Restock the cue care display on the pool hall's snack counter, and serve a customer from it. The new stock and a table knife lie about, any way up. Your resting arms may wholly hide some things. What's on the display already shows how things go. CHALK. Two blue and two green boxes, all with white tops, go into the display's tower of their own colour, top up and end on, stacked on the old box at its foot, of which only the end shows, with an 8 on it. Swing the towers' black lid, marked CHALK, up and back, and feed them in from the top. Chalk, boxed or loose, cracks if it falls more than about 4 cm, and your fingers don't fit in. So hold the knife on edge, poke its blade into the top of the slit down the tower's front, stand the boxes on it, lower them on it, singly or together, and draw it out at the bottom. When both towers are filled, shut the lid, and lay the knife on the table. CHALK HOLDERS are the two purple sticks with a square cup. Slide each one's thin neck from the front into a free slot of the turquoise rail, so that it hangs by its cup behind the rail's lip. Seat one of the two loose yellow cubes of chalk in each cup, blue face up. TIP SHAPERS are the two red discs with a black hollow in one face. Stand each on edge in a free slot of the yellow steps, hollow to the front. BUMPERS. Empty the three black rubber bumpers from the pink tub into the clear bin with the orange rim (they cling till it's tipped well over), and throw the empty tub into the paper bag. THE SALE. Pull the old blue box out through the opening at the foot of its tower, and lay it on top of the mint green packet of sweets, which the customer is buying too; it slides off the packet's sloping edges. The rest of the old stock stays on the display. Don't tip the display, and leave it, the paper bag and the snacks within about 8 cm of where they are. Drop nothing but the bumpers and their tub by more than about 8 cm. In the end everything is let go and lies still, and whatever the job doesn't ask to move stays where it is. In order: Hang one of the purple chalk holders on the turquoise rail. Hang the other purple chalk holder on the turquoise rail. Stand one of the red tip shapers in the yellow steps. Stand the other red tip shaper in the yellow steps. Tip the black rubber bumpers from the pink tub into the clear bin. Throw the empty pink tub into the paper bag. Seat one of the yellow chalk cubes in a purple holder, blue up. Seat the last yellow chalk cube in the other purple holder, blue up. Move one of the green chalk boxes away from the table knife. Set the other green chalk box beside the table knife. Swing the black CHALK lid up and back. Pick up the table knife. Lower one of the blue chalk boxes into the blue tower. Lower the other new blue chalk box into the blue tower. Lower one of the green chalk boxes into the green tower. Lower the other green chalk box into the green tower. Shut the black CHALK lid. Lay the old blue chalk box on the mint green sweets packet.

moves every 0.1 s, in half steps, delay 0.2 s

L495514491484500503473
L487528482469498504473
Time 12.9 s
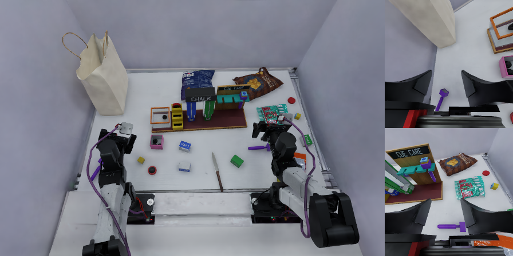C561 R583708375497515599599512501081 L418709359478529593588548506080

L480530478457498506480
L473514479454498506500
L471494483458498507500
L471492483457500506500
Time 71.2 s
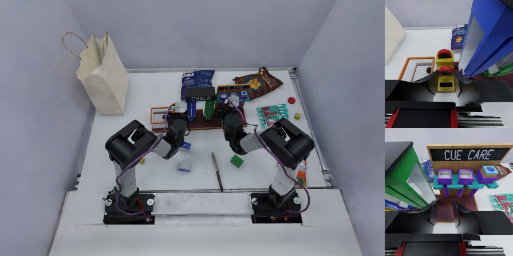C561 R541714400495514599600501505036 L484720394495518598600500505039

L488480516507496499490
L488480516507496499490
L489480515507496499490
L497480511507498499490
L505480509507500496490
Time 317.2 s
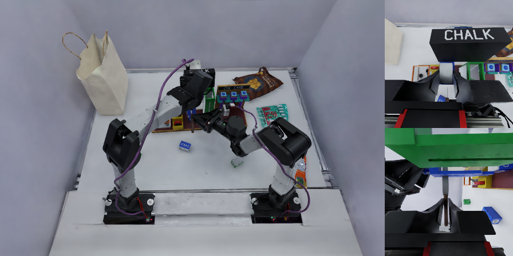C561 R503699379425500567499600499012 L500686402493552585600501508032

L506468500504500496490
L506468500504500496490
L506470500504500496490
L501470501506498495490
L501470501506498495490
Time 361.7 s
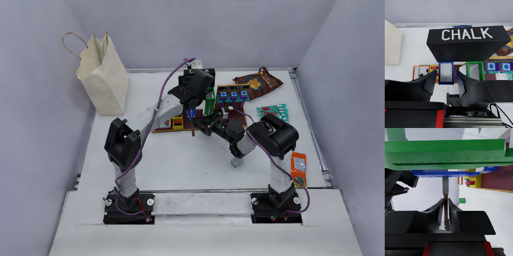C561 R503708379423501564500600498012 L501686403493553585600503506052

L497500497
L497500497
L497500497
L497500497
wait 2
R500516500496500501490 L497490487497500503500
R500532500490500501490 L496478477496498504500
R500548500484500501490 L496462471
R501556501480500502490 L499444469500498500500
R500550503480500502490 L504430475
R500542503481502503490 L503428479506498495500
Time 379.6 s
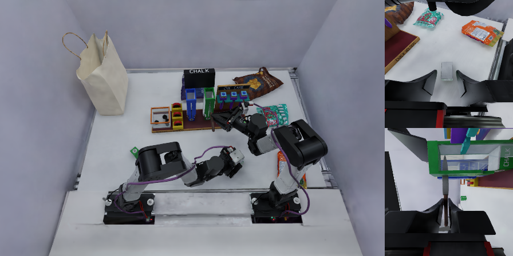C561 R524699380424501565500600498012 L553730339583525550552500415052

L510514505
L508508503
L504502502
hold
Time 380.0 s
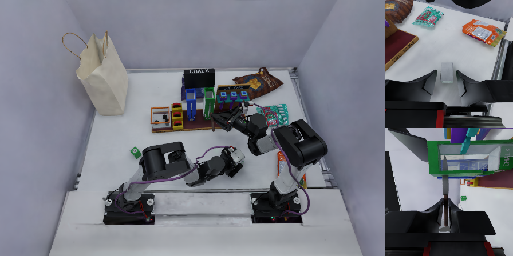C561 R524699380424501565500600498012 L554733340583525550552500415052

L503498500
hold
hold
L503500500499500501466
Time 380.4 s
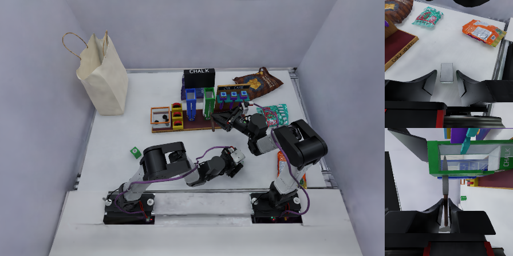C561 R524699380424501565500600498012 L555733340583524550552500415052

L501500501499500501466
L500502500499500501475
L497506500498500504488
L497506500498500504488
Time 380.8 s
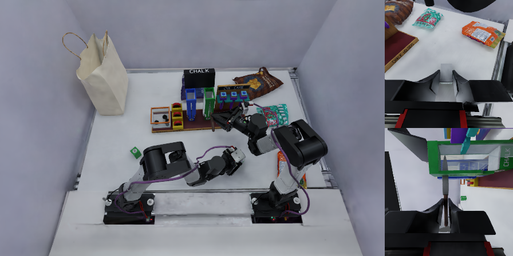C561 R524699380424501565500600498012 L555732340583523550552499414031

L497506500500500503488
L499504499
L497504500
L497504500
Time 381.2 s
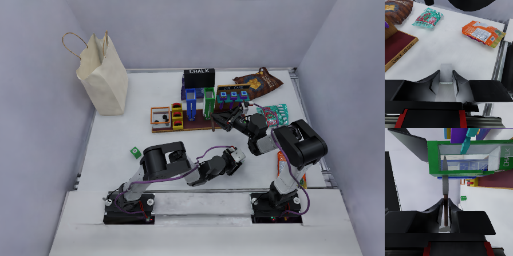C561 R524699380424501565500600498012 L555732340583524550552500414031

L499504499
L497504500
hold
hold
hold
L497504500
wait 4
L492494500497498505490
L486484502494496508490
L467452505494490508490
L451422511491486505490
L435396517492480500490
L428384524492476494490
L422388529491470492490
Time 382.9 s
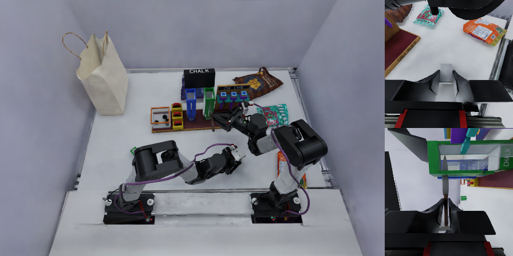C561 R524699380424501565500600498012 L551725340581530551553501415031

L419398529490468495490
L416402532490464495490
L416400535489462494490
L421392544492458491490
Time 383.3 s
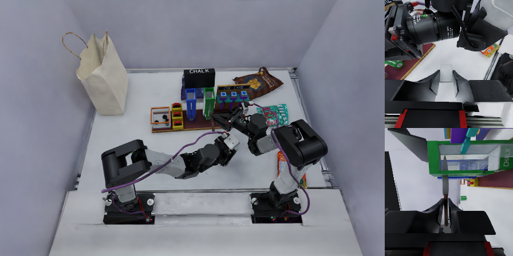C561 R524699380424501565500600498012 L542708344576528558561498421031

L429382553494456487490
L441370566500450482490
L446366575503448479490
L454378587503442479490
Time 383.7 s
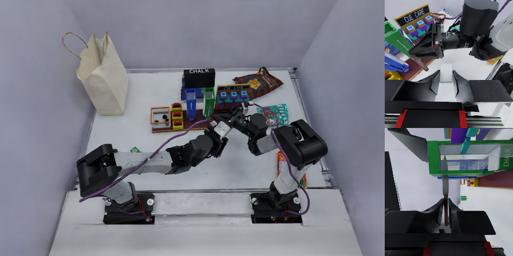C561 R524699380424501565500600498012 L531691351565528571575495434031

L461386594504440480490
L470406599505440482490
L479436599504442486490
L483468580500452492490
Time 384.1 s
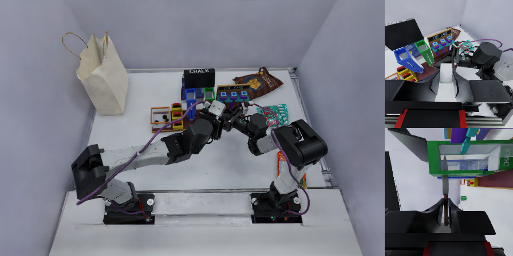C561 R524699380424501565500600498012 L527675362550521584586491451031

L481484578500454497490
L480484582500452497490
L482480573502458496490
L478484578503456497490
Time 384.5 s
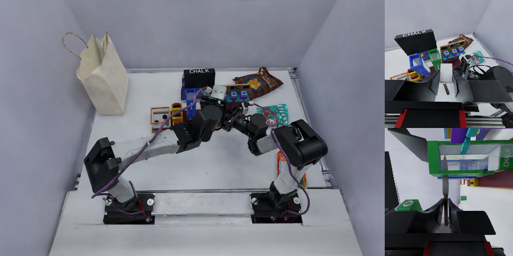C561 R524699380424501565500600498012 L526671376529521593596493472031

L474490579501456499490
L479486570501460499490
L479484575503462497490
L476482575504464496490
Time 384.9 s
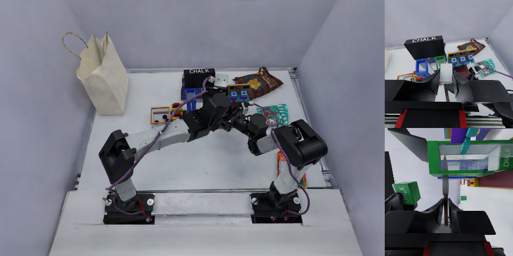C561 R524699380424501565500600498012 L525671388512522597599496489031

L482478564505470493490
L480494558505474493490
L482506546503478495490
L488506532503484495490
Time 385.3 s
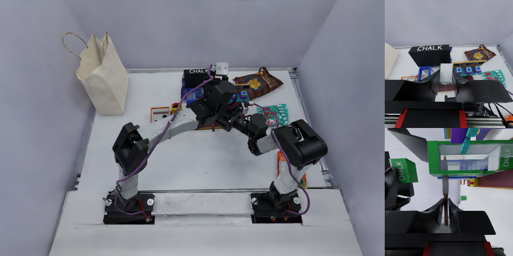C561 R524699380424501565500600498012 L523671399500522598600498501031

L492512521503488495490
L494512511502490493490
L494512505502492493490
L494518505500494494490
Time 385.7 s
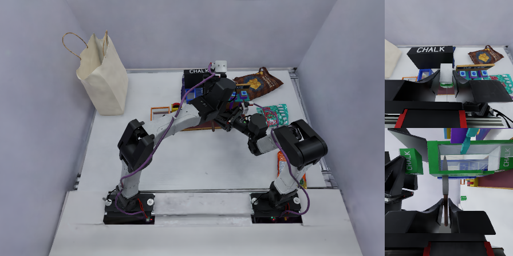C561 R524699380424501565500600498012 L522674402496523597600500504031

L494522505500494497490
L494528505500494497490
L496532504
L497534503499496499490
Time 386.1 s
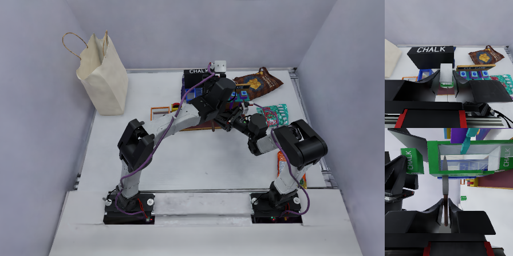C561 R524699380424501565500600498012 L522675403495524597600500505031

L498528504
L501518504500496494490
L501512504502496493490
L501510504502496493490
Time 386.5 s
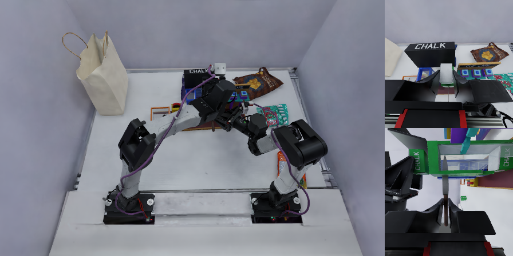C561 R524699380424501565500600498012 L521678403495525597600503505031

L501510504502496493490
L503508503502496493490
L503508503502496493490
L501506501503498495490
hold
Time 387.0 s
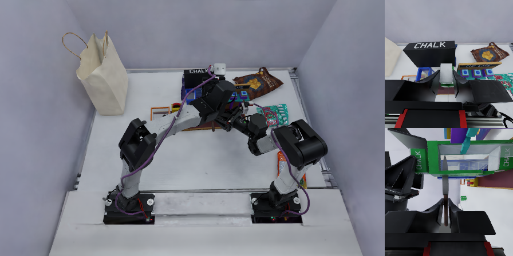C561 R524699380424501565500600498012 L521679403494526596600501505031

hold
L499490501
L497490500
L497492500
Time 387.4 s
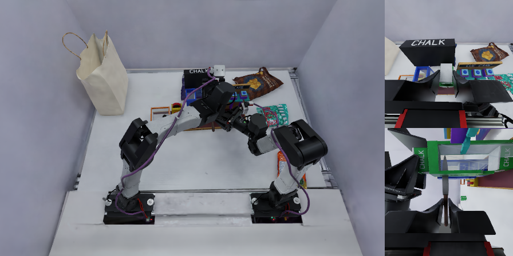C561 R524699380424501565500600498012 L522681403495525597600500506031

L497492500
L496494498
L496494498
L496496498
L493500498
L495500497
L495500497
L496496498
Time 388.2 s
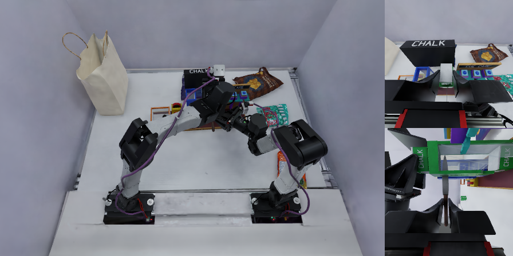C561 R524699380424501565500600498012 L521681403494525597600500506031

L496492498
L496494498
L496494498
L496494498
L497492500
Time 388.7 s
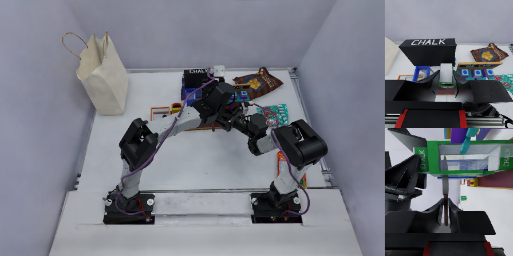C561 R524699380424501565500600498012 L521682403494525597600500506031

L497490500
L497490500
L497490500
L497490500
L499492499
L499494499
hold
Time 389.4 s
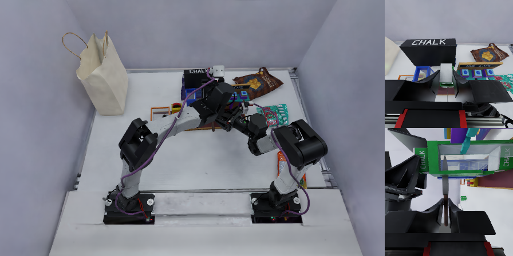C561 R524699380424501565500600498012 L521681403494525597600499506031

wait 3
L504508499
L506514498497502503490
L506520498
L506526498496502504490
L507526499496502504490
L509528498495502507490
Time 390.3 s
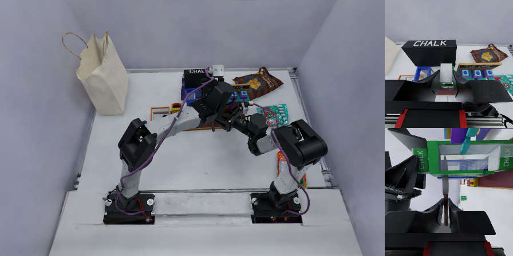C561 R524699380424501565500600498012 L521681403494525597600499506031

L510532499495502507490
L510534499495502507490
L510534499495502507490
L510534499494502505490
L510534499494502505490
L510534499494502505490
L510532499494502505490
L510532499494502505490
L510532499494502505490
L507530499494502505490
L504526499495502507490
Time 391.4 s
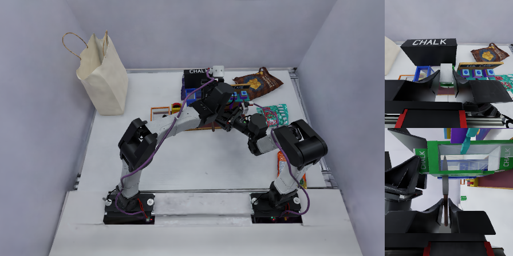C561 R524699380424501565500600498012 L521682403494525597600500506031

L503512497
L502498496
L500498497
hold
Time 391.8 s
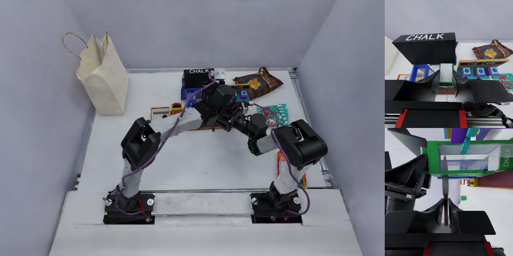C561 R524699380424501565500600498012 L521685403493526596600502506031

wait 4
L500498497500500500522
L500498497500500500522
L499498499499500501519
L500494500
L501488501
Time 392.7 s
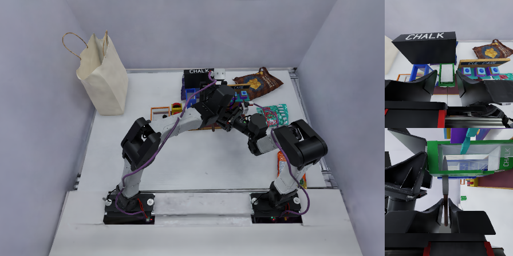C561 R524699380424501565500600498012 L521687403493527596600504506052

L504486502
L504484504503500495500
L504484504503500495500
L504484504503500495500
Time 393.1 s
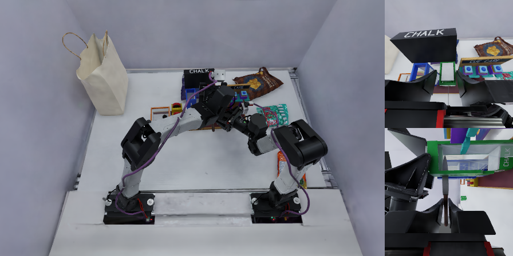C561 R524699380424501565500600498012 L521687403493528596600505506052

L504484502503500495500
L504484502503500495500
L503484503
L503488503
L501490501
L501492501
L500494500
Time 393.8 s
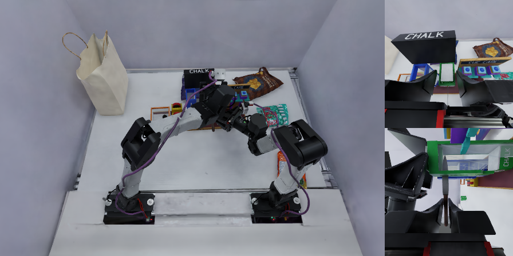C561 R524699380424501565500600498012 L521686403493527596600504506052

L500494500
L501496499
L500496500
L500496500
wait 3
